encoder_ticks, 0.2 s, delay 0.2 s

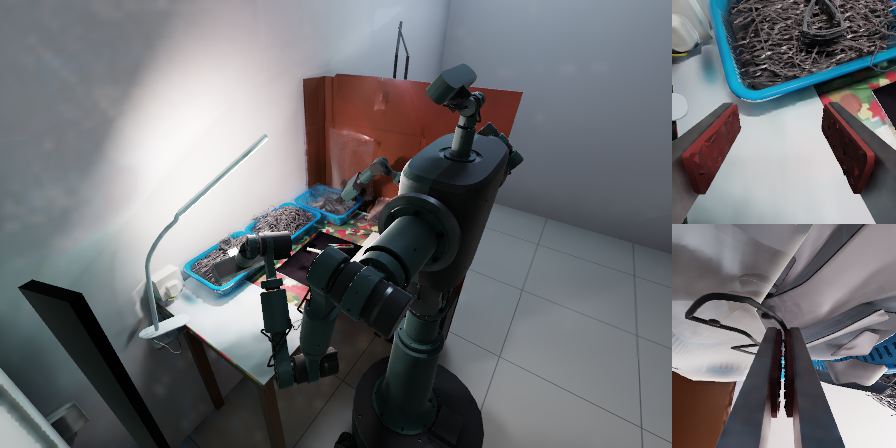R joints 126 -90 81 79 14 -72 -11, 589 -368 64, 64 24 -73, -36 93 0, 1. L joints -100 -90 125 -128 6 97 -16, 499 283 147, 61 -19 -77, -29 -96 0, 46. Camera -176 701 826, 48 -67 -56, -81 -59 0
3485,1026,2965,2941,2208,1230,1927,1,910,1029,3467,596,2117,3155,1861,46

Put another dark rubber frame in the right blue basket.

3483,1027,2967,2928,2216,1245,1916,0,910,1029,3467,596,2117,3155,1861,45
